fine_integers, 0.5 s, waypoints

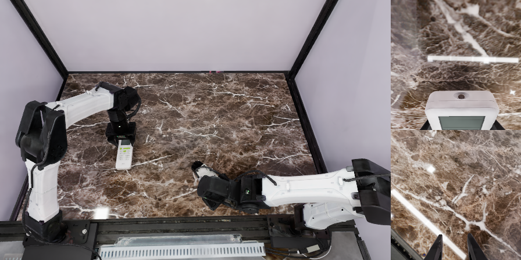R 120 -91 85, 42 37 -83, 67 -74 1, 25. L 313 215 44, -24 2 -97, 5 -100 -3, 54. Camera -114 -30 838, 52 -3 -85, -3 -100 2
12030,-9097,8537,-26402,-10136,-8063,2470,31294,21541,4352,-30952,-798,3796,5432

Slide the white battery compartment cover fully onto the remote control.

12030,-9097,8536,-26402,-10136,-8062,2368,32573,23692,1756,-31054,256,3112,3800
